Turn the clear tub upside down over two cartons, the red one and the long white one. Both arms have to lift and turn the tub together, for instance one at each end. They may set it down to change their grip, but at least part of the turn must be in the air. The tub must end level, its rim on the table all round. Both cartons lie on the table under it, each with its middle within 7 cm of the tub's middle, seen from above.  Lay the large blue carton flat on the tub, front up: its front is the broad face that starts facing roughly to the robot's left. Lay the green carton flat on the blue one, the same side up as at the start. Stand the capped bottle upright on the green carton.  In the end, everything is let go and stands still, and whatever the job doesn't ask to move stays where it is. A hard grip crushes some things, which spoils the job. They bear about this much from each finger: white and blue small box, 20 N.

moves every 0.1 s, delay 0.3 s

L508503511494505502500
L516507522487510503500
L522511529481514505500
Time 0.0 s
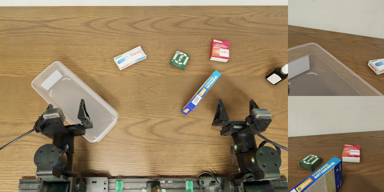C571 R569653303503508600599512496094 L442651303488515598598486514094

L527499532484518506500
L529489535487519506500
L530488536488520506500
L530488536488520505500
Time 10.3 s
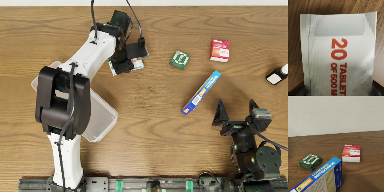C571 R569653303503508600599512496094 L485687344511598516530513406052

L491514469493514499500
L491517471492513496500
L490518470490512495500
L490516473491510495500
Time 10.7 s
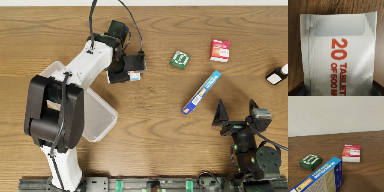C571 R569653303503508600599512496094 L483687335511598514516512402052

L494512479493508496500
L495513482494505497500
L496514485495503498500
L495517484495502499500
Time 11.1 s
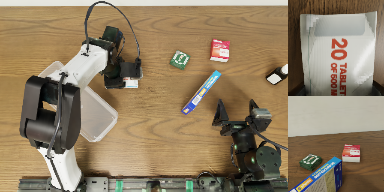C571 R569653303503508600599512496094 L482690330517598507507505400052

L494518486496502500500
L494519487496501500500
L493519487495501500500
L494518487495501500500
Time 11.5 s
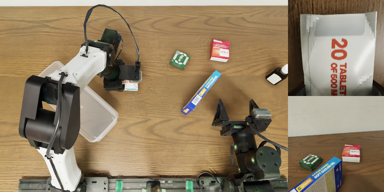C571 R569653303503508600599512496094 L482691328519598505505504400052

L494517487495501501500
L494516487495501501500
L494515487495500501500
L494515487495500501500
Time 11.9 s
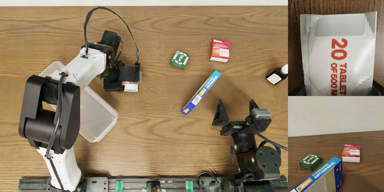C571 R569653303503508600599512496094 L482692328520598506504505400052

L494515487494500501500
L495512490495500501500
L496509494497500500500
L498509494497500500500
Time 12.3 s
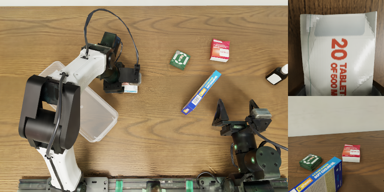C571 R569653303503508600599512496094 L481694326520598504504504400052

L499507496
L500504498
L500502499
hold
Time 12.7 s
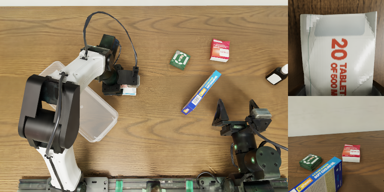C571 R569653303503508600599512496094 L480695325520598502504501400052

hold
R485503498492499501500 L500501500500500500525
R470505497485499502500 L500501500500500500525
R478498497488501502500 L500500500500500500513
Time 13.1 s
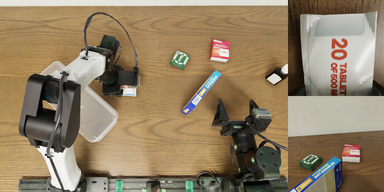C571 R569653303503508600599512496094 L480696325520598502504501400052

R487488498491508503500 L499485500
R485490498489510504500 L499470500
R483491499489508504500 L500465504
R487489500490510505500 L499452515506495501500
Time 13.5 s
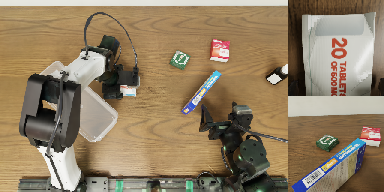C571 R557659301494527596599510503094 L480696324520598501504500400076

R485487501491509506500 L496442516508490502500
R477488500490507507500 L493435517509486503500
R485487502495507507500 L493447517509488503500
R483488502494506507500 L484453517508486504500
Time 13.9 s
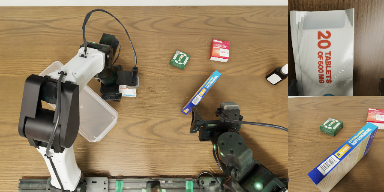C571 R549662299495545589600508501094 L479689321518598494506493400076

R479488501492505507500 L475456514506485506500
R470490500489503507500 L468451515506483507500
R477489501494504507500 L477457516508487505500
R476490500493503508490 L473463516509487505495
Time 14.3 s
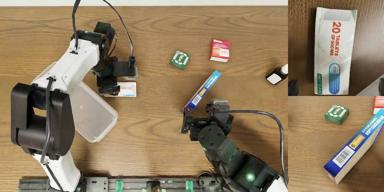C571 R542663297497557582600509498094 L475679323515599496519493402076

R473491498490502507490 L466469514507486506495
R465490499488501508495 L457469514506484507494
R471491499492501508500 L467471514507488506494
R471492498492504508492 L466476513507488507494
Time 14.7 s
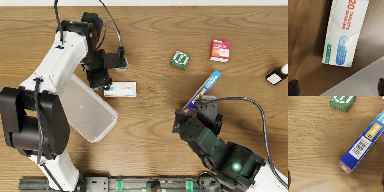C571 R536664296498568574600508495085 L467673326511599498532494405072

R470493497490506508492 L463480512505487507494
R464493498489509509500 L455480512505484508494
R472492499493508509500 L465483511504488507495
R471492498493509509492 L466487510503488507494
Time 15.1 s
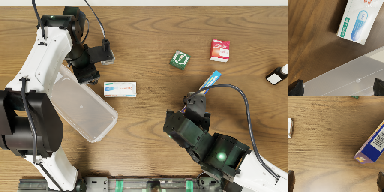C571 R527664294498577564599509492077 L456669330507600500544497410063

R470493497491510508492 L463489511502487507494
R464493497490511509500 L454491512501484508494
R472493498493509508500 L464491509501488508500
R471493498492509508492 L464492509498489506494
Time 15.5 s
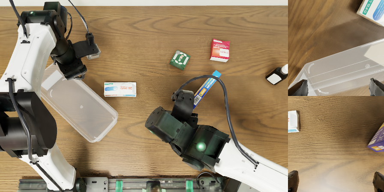C571 R519664292500583555598510483070 L444667333503600503556501417055

R469493497490510508492 L462492509496489504494
R462494496488511508500 L454494512495487504500
R472495496492509507500 L466494509497490504500
R467495495490510508492 L471499509497491504500
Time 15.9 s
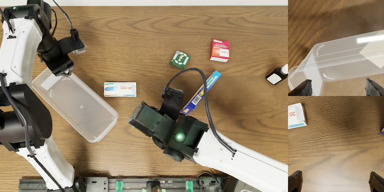C571 R511664291502589546596512473062 L432667335500600498566499424047

R461494494487512508492 L472502508496490503500
R462495496489510508500 L475503508497491503500
R460497493487511508493 L481501505498494504500
R459496491485513507493 L491494503500497504500
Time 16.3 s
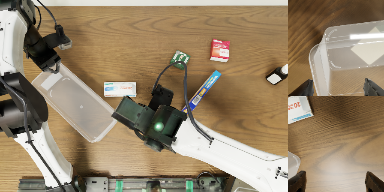C571 R501664290503594534592511463054 L422669337501600491573493432047

R462496494488511507500 L496490504502498504500
R463498493487511507500 L496491503502499504500
R467497492487510507500 L496491503502499504500
R465498493488510507500 L496492503501499504500
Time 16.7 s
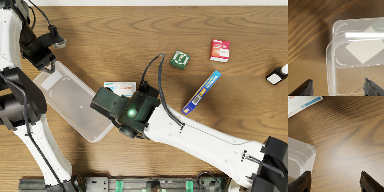C571 R489664288501598520587509452048 L418671338501599488576491436047

R473499493490508505500 L497492503502499504500
R478501494492507504500 L498495502
R481501494493506504500 L500498500
R483502495493506504500 L501498500
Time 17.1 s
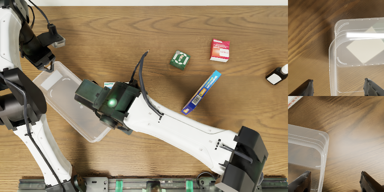C571 R480664287498600508582506443048 L418670338499599489577493436047

R485502495494505503500 L501498499
R486502496494504502500 L501498499
R487502497495504502500 L501498499
R487502497495504503500 L501498499
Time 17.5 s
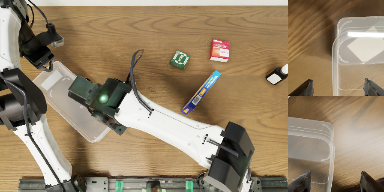C571 R476665285496600501579504438048 L417670338498599489577494437047

R489501497495504502500 L501498499
R491499498497503502500 L501498499
R493499500498502502500 L501498499
R495498500 L500497499
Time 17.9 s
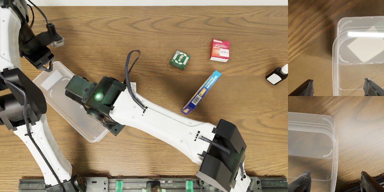C571 R473666284495600496577502436048 L417670338498599488577494437047

R496498500 L500497500
R496499501 L500497500
R496499501
R497499501
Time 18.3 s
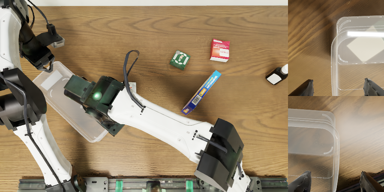C571 R472666284494600495576501435048 L417670338498599488577494437047

hold
hold
hold
hold
